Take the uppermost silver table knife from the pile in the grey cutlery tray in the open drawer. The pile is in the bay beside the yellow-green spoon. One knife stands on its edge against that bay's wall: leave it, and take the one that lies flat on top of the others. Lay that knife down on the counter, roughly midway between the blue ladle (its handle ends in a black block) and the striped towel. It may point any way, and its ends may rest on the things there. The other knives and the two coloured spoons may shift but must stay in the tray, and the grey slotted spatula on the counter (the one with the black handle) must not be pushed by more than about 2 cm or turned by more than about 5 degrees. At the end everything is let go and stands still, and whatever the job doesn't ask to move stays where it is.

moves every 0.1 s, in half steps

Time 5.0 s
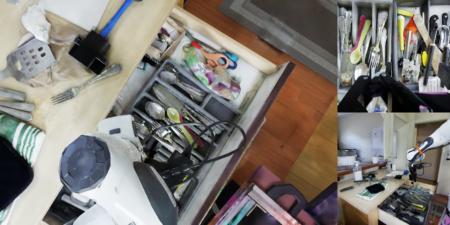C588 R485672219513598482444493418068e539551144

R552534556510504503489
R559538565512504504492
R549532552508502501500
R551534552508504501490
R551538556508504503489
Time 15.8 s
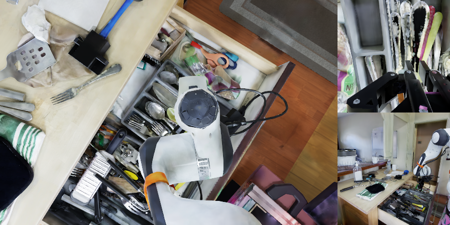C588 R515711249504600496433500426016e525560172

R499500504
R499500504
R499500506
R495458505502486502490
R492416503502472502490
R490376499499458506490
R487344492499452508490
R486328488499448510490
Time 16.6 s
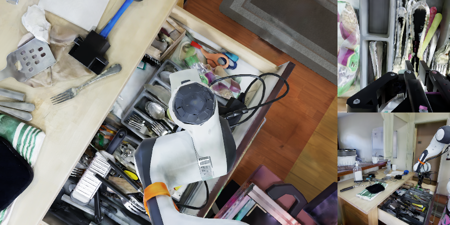C588 R513697251505600497449500414016e529557166

R484326484499444510490
R468338485499444510490
R451350489499442510490
R432384494499446508490
R419412498497450508490
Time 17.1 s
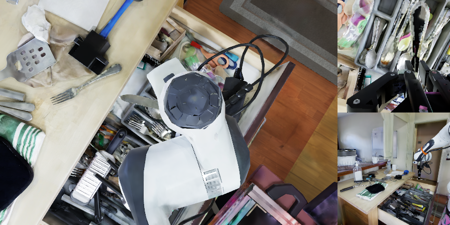C588 R505670252501600498479499402016e538552151

R417438502497456506490
R412460507495458505490
R405474513495460507490
R402486518495462507490
R398494522493462507490
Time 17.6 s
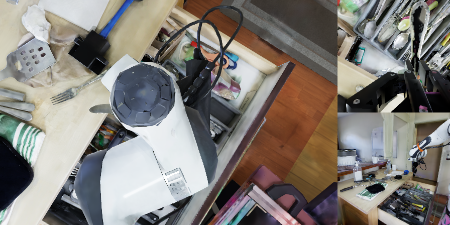C588 R491663253500600499502499400016e536552152

R396500523493460505490
R396502523493460505490
R395502525493460507490
R393502525493460507490
R395500525495462507490
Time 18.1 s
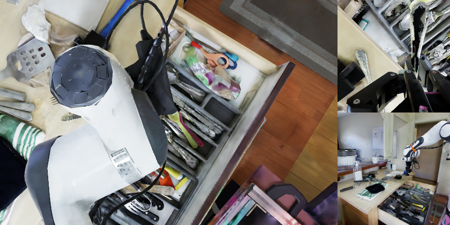C588 R474663257499600498525498403016e527555159

R395500525495462507490
R393500525495460507490
R395500525493460507490
R393500525493460507490
R393500527493460507490
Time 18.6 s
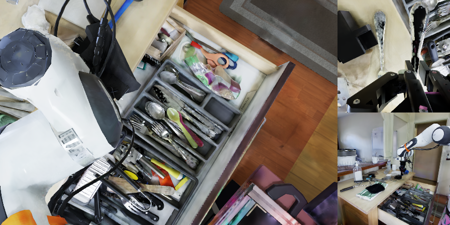C588 R454663261497600497549498413016e517560167

R393500527495462507490
R391500527495460507490
R389500526495460507490
R391500527493460507490
R391506527493460507490
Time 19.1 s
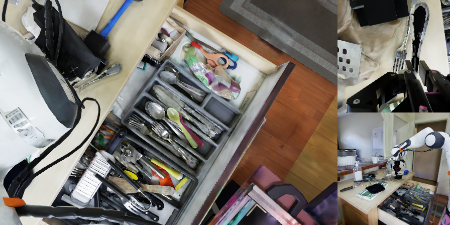C588 R437663265497600495568499426016e508567175

R391512527493460507490
R397516526493462507490
R420514521495472507490
R441524516495480507490
R460530510495486505490
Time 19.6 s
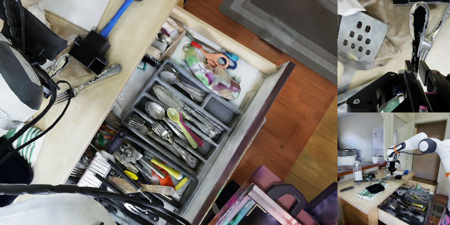C588 R424666269496600494579499438016e501575181

R471532506493490505490
R473530502495492505490
R475526502495492507490
R476520501495494507490
R475516502497494508490
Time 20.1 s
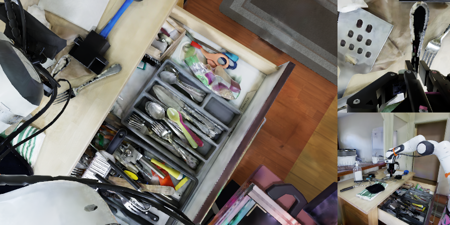C588 R422673269498600492581497441016e498579184

R475516504497494508490
R475516504499494508490
R475514504499494510490
R479510503499496508490
R481504503497496508490
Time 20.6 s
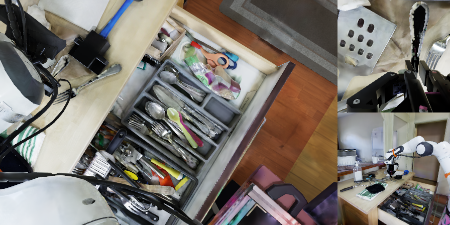C588 R421676270498600492581497442016e497581185

R482500501497496508490
R482498501497496508490
R484498502497496508490
R486500502497496508490
R492500501
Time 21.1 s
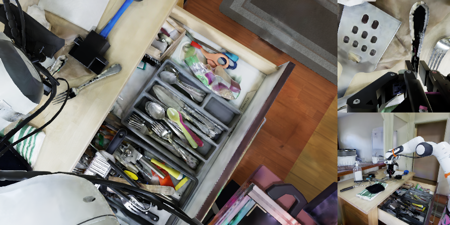C588 R419675270495599491582499443016e497582185

R496502501
hold
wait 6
R502506498
R504510499
R505516497
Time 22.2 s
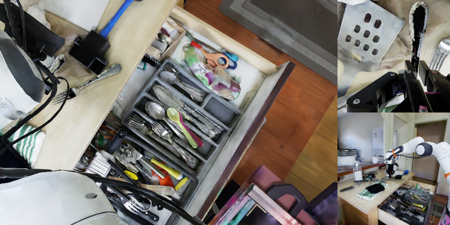C588 R419676270494599491583500444016e497582186

R507520497
R507520495
R507520493
R507520493
R507522493
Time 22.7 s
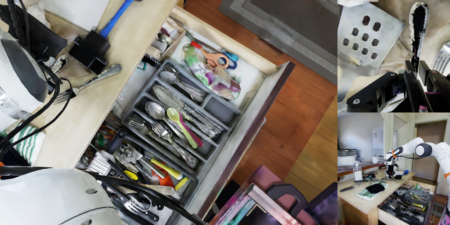C588 R419679270494599491583500444016e497583186

R505522493
R505524493
R505524493
R505522493
R507518493
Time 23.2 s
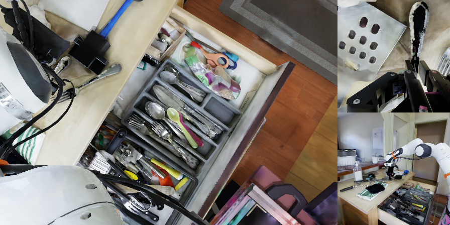C588 R419683270494599491583500444016e496584187

R507518493
R507518493
R505520493
R505524493
R505528493
R505534493
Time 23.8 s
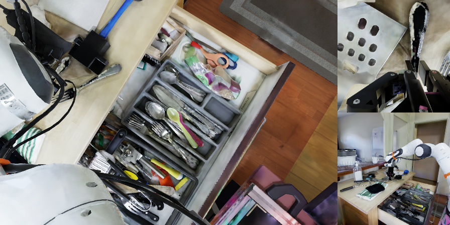C588 R419685270494599491583500444016e496584187

R500500500
hold
hold
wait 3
R500502498500500500514
R502502498500500500511
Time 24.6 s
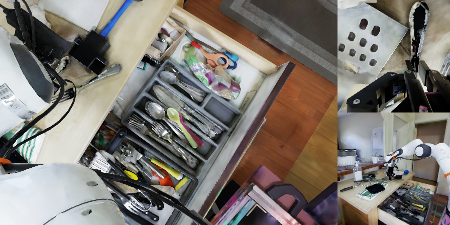C588 R418685271493599491583501444016e496585187

R502502498500500500511
hold
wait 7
R500484498
R500468498
R500430498500500500510
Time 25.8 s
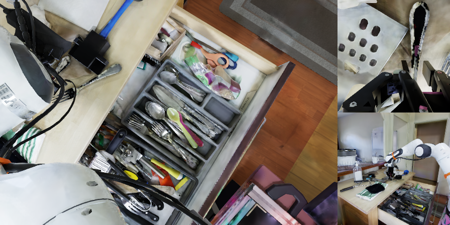C588 R418684271493599491583501444028e496584187

R503394496500500500510
R503358496500500498540
R505336497500502498540
R507376497500502498540
R508424499501504496539
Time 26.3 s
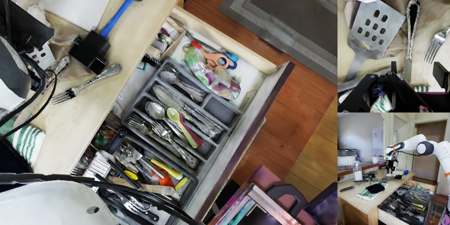C588 R418662271492599491584502445061e499580185

R508470499501504496531
R506496499501504494522
R506502501501504494513
R504500501501504494500
R504500503501504496500
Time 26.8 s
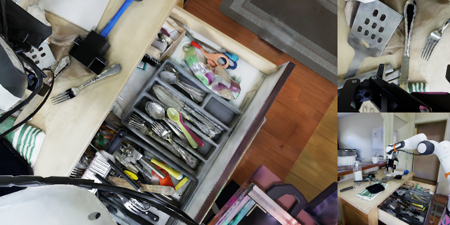C588 R419660270493599491583501445087e499579184

hold
R499498504
R499498504
R497498504
hold
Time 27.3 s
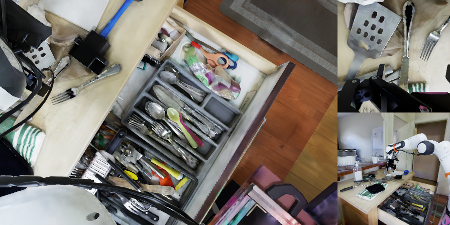C588 R419660270494599491583500444087e499579184

hold
hold
hold
hold
hold
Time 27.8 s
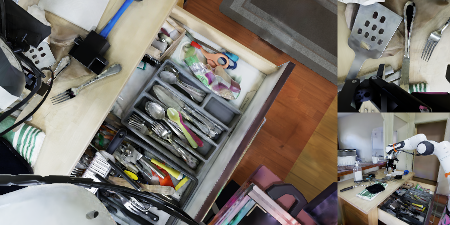C588 R418660271494599491583500444087e499580184

hold
hold
hold
hold
hold
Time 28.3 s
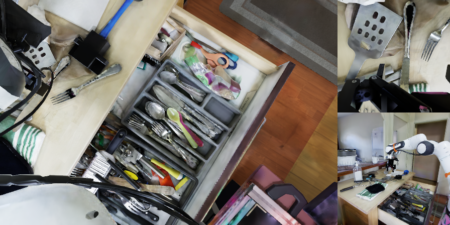C588 R418660271494599491583500444087e499580184

hold
hold
hold
hold
hold
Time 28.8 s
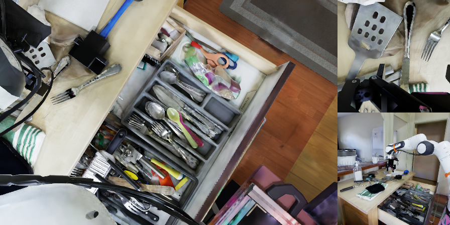C588 R418660271494599491583500444087e499580184

done
